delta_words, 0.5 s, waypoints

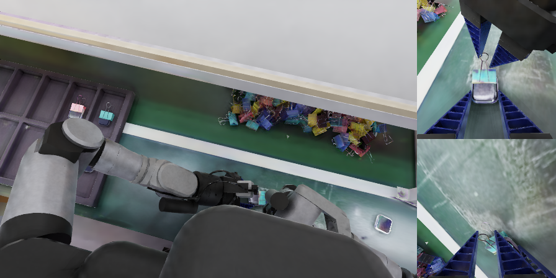R 203 851 88, 13 98 17, -70 21 -68, 29. L 137 861 96, 82 57 -6, -7 0 -100, 45. Camera 876, 0 95 32, 100 0 0

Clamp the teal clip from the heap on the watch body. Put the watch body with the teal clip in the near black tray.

R right 16 up 36 near 4 open 4 L left 6 up 9 tipaway 0 close 45
